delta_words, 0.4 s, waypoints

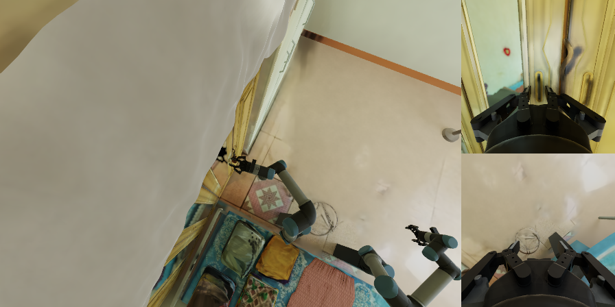R 1386 1597 -209, 2 100 3, 34 2 -94, 85. L 13 1328 299, -95 0 31, 31 0 95, 34. Camera 1927, 0 97 26, 100 0 0

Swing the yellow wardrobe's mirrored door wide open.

L left 5 tipaway 0 close 1
